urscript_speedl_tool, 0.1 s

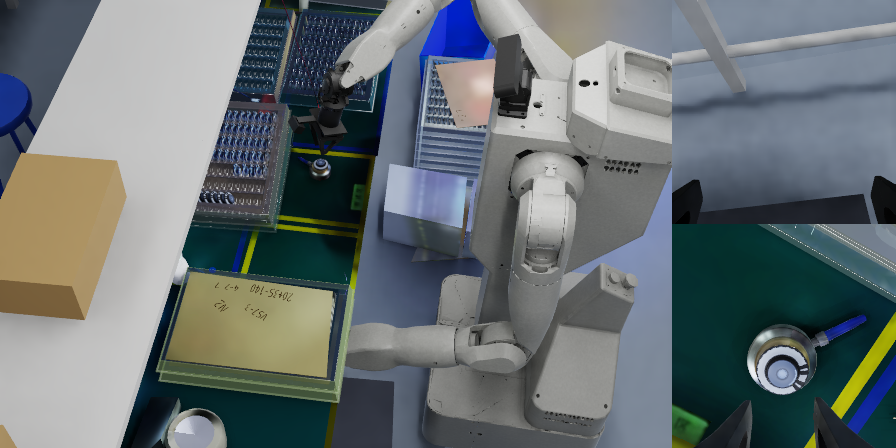R -38 1730 1679, -22 97 -8, -38 -1 92, 33. L -167 2147 1260, -79 61 8, 20 13 97, 89. Base. Camera 1830, 0 77 63, 100 0 0

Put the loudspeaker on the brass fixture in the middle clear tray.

speedl(in_tool([-0.005, -0.007, 0.050, 0.02, -0.08, 0.01]), a=5) # right
rq_move(161) # right
speedl(in_tool([0.000, 0.000, 0.000, 0.00, 0.00, 0.00]), a=5) # left
rq_move(3) # left
set_base([0.000, 0.000, 0.00])
